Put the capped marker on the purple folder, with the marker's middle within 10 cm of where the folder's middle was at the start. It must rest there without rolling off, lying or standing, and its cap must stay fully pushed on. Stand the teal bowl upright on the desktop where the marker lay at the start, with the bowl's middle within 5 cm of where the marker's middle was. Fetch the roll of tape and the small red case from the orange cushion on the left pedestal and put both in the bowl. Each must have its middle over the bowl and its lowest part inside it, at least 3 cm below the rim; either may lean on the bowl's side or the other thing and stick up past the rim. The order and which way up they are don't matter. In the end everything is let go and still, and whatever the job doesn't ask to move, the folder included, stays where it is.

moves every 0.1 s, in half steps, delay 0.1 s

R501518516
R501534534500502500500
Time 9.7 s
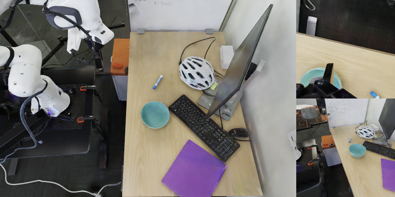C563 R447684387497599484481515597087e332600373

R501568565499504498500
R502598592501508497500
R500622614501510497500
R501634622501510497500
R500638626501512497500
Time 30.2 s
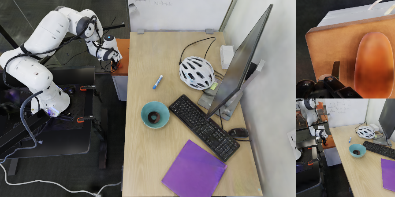C563 R437830496499600506517494598073e410669444

R504502507505498496500
R502502506
R501502504
hold
hold
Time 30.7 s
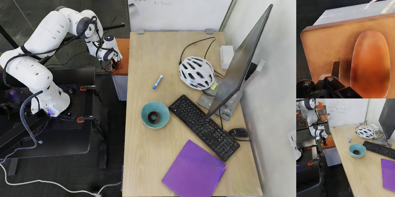C563 R437830497501600508517492598073e410669444

hold
hold
hold
hold
R501498497
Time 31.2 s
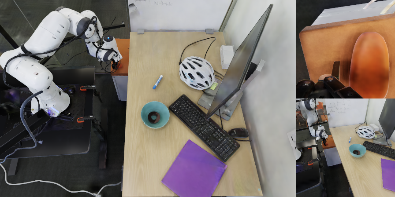C563 R437831497501600508515492598073e410670444

R501498497
R501498497
R501498497
R501498497
hold
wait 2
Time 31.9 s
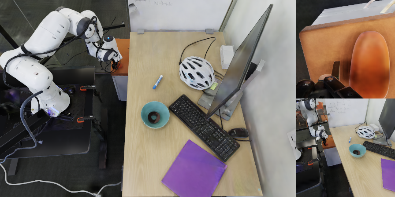C563 R437831497501600508516492598073e410670444

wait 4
R499498498498500501460
R499498498498500501460
R499498498498500501460
R499498498498500501460
R499498498498500501460
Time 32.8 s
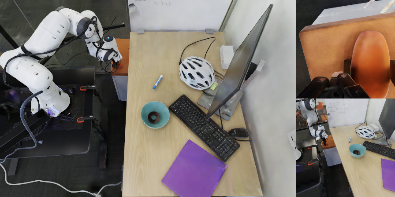C563 R437831497501600508516492598048e410670444

R499498498498500501460
R499498498498500501460
R499498498498500501460
hold
hold
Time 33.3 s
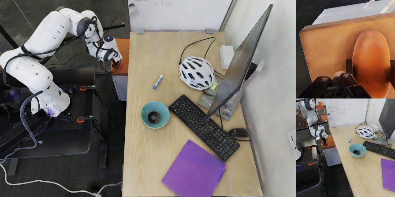C563 R437830497501600508516492598046e410669444

hold
hold
R498476494
R499454490
R499418466
